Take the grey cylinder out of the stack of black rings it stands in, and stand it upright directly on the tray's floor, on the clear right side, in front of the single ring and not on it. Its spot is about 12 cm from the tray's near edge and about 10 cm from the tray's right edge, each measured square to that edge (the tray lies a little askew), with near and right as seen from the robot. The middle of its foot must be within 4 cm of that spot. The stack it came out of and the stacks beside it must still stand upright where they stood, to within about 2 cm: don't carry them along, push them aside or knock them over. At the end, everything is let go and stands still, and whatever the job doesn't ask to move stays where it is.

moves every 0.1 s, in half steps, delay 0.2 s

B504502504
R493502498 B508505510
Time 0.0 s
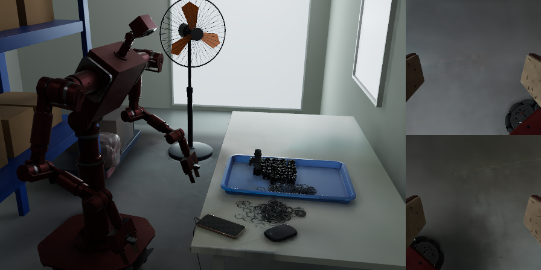C520 R424772618532594491468502405074e334681642 L486775808530595490469500405074e401682842 E500553

R495500497 B513507515
R496500499 B515509517
B516510519
B516510520
B516510520
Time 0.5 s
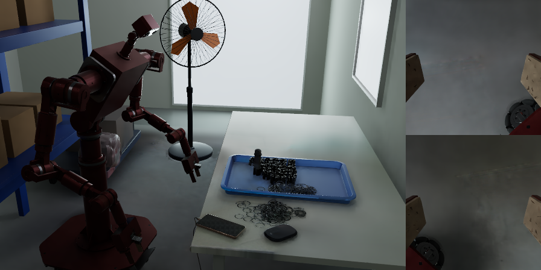C520 R431772621532594492470502405074e340681642 L488775812531595491472500404074e402682844 E500553

B517510520
B517510520
B517511520
B516511520
B516511520
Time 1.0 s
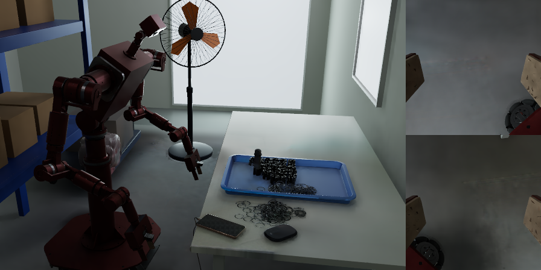C520 R443772626533594494475502403074e351681643 L490775820531595492476500403074e403682848 E500553

B516510520
B516510520
B516510520
B516510520
B512507514
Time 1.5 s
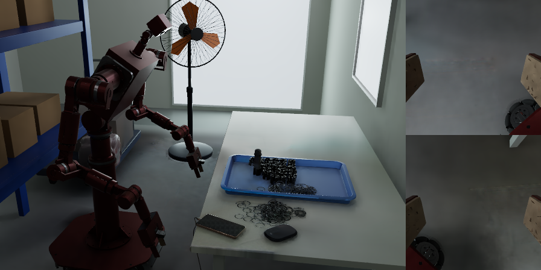C520 R453772631533594495479502402074e361681644 L492775827531595494480500402074e404682851 E500553

B508505509
B504503505
hold
hold
hold
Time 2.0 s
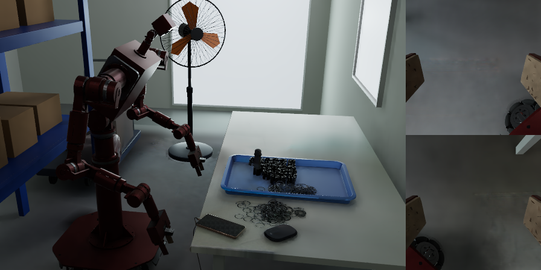C520 R460772635533594496482502402074e368681646 L494775832532595495484500401074e405682853 E500553

hold
R506476511499500504500
R510450523497500507500
R519418541500500510500
R523394555502500514500
R528384558502500514500
R526384559503500516500
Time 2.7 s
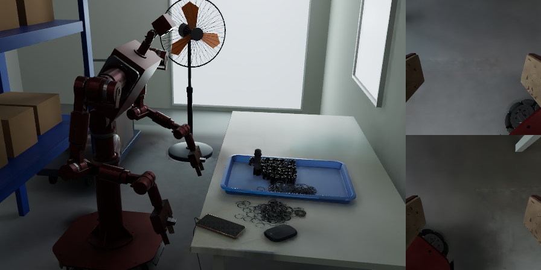C520 R463756643525597496482500402074e374683650 L494775832532595495483500401074e405682854 E500553

R526384561503500516500
R528384560502500514500
R530384560502496510500
R530382558501494506500
R538386559500492498500
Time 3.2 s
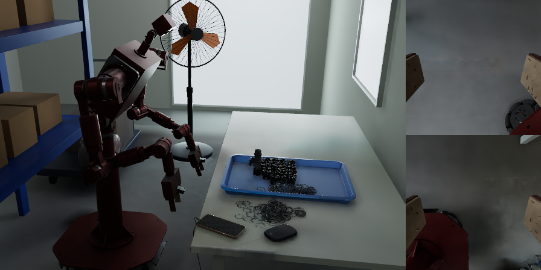C520 R469726658511599498483500401074e396685658 L494775832532595495484500401074e405682854 E500553

R548390559498490490500
R564398558498488474500
R578406556497486460500
R590424552498486454500
R597438547498486452500
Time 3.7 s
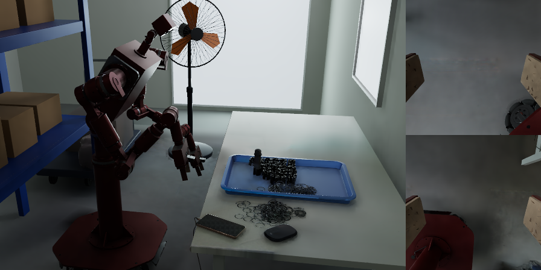C520 R483698674528596498493500400074e416682665 L494775832532595495484500401074e405682854 E500553

R604452542500486451500
R609462537500484451500
R613476532502486451500
R616484530504488451500
R618494525504490451500
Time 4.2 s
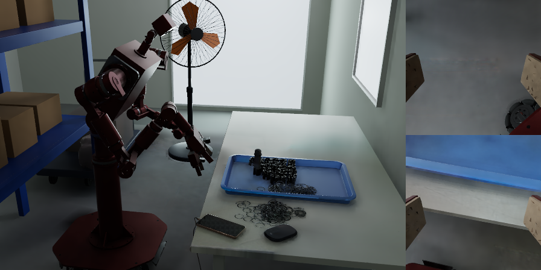C520 R512685685568573505506500400074e416683665 L494775832532595495484500401074e405682854 E500553

R619500521504492451500e482506479
R602504516503494459500e492502489
R583504515505496467500
R558500509504498475500
R537500506501500484500
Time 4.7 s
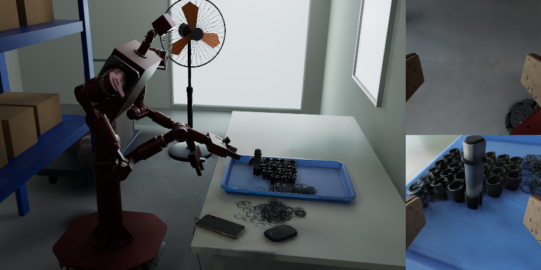C520 R539684690590543512513500401074e412684659 L494775832532595495484500401074e405682854 E500553

R517500503501500494500
R504500501
hold
hold
hold
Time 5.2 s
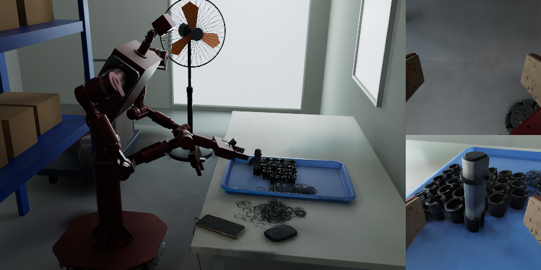C520 R545685690593534512513500401074e415684658 L494775832532595495484500401074e405682854 E500553

R518500501
R535502504
R552502506
R560504506
R554502507e540484522
R546502507e531486525
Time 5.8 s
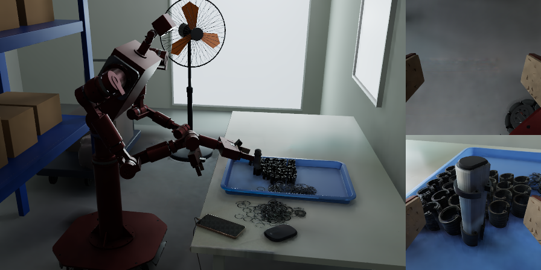C520 R553686691593534512513500401074e420682659 L494775832532595495484500401074e405682854 E500553

R532502507500500498494
R523500504500500498494
R512502502500500500486
R508500501500500500487
R504500501500500500460e498498514
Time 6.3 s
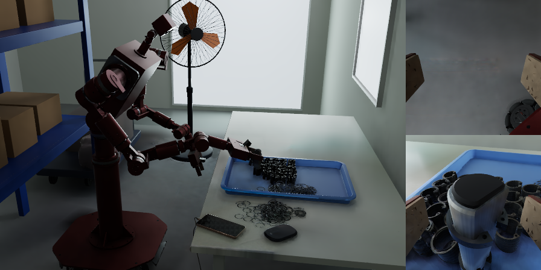C520 R563687693593534513513500401061e427679662 L494775832532595495484500401074e405682854 E500553

R500498500500500500460e496498515
R498500502502500500466
R500500500500500500466
R500500500500500500466
R500492500
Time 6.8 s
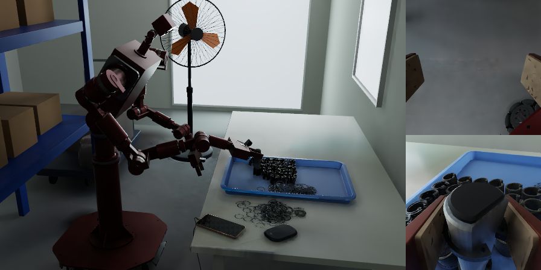C520 R563687693594533513513499401035e428679664 L494775832532595495484500401074e405682854 E500553

R500486500
R500472500
R500458500
R500448500e508492523
R500444500e510490527
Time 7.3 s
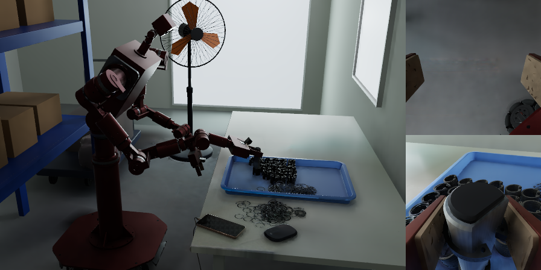C520 R563682693593534513514500401035e429678665 L494775832532595495484500401074e405682854 E500553

R500454502
R502466502
R502482500
R500494500
hold
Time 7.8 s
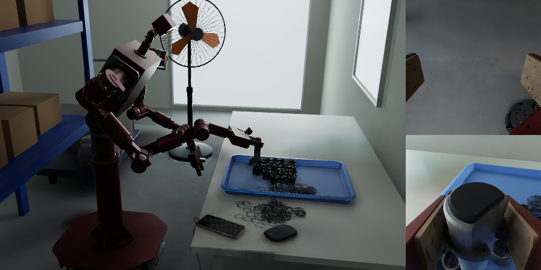C520 R563673693593534513514500401035e431677668 L494775832532595495484500401074e405682854 E500553

hold
R492498479
R485498458
R472500426
R462500401
R458508391e458520438
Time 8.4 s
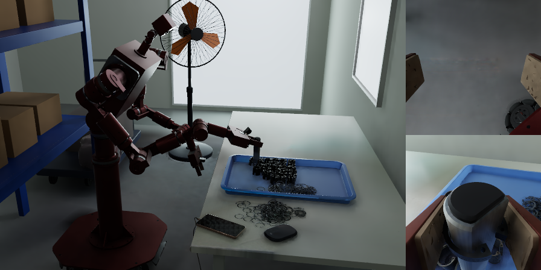C520 R560671686593533513514500401035e428678662 L493775833532595495484500401074e405682854 E500553

R458514391e454516441
R466536416
R476556437
R487556468
R494550491
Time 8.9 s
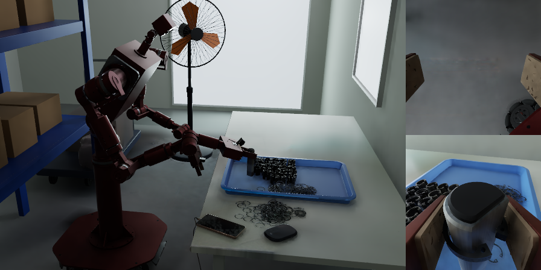C520 R551678661594533513513500401035e419683648 L494775833532595495484500401074e405682854 E500553

R500536498
R500524500
R500516500e496502511
R500514500e496502513
R498506500
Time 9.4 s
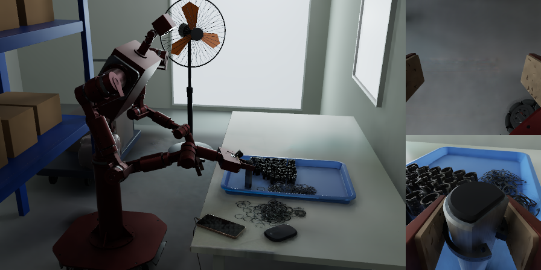C520 R550687659593533512514499401035e414684645 L494775833532595495484500401074e405682854 E500553

hold
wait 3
R500502500500500502522
R500502500500498502522
R500502500500500500515
hold
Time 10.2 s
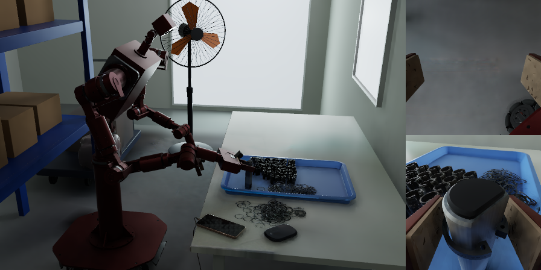C520 R550688660593534513514501401056e413684646 L494775833532595495484500401074e405682854 E500553

hold
hold
R486498498500500500517
R473496496500500500517
R448490492500500500505
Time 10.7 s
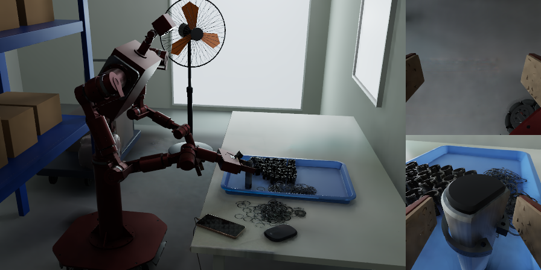C520 R549687660593533513514500401069e411684646 L494775833532595495484500401074e405682854 E500553

R429482489
R427478489
R431474489
R450478492
R469486495
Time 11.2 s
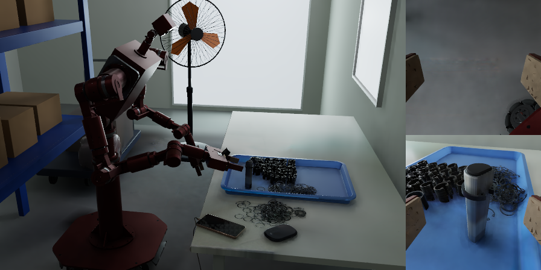C520 R535683658593533513514500401073e401685645 L494775833532595495484500401074e405682854 E500553

R485494496
R496498499
hold
hold
hold
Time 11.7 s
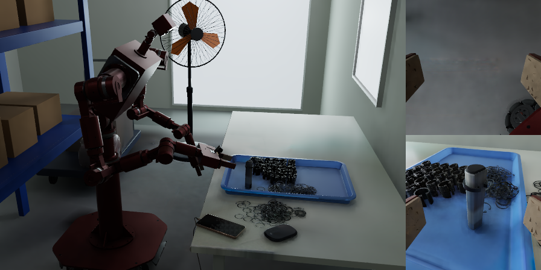C520 R529680657593534513514500401073e395685644 L494775833532595495484500401074e405682854 E500553

hold
hold
hold
hold
hold
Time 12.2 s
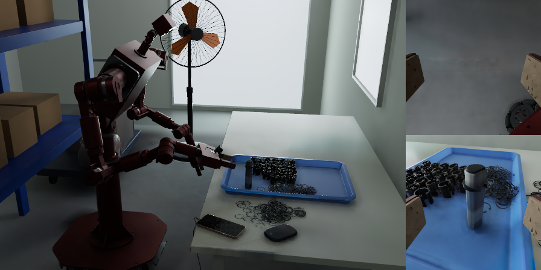C520 R529680657593533513514500401073e395685644 L494775833532595495484500401074e405682854 E500553

hold
hold
hold
hold
hold
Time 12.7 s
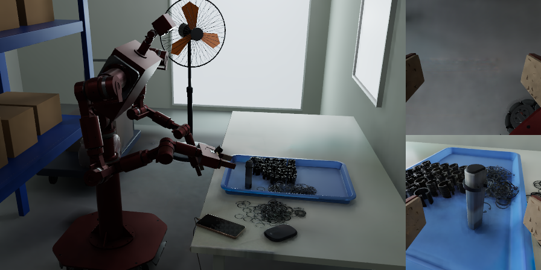C520 R529680657593533513514500401073e395685644 L494775833532595495484500401074e405682854 E500553

done
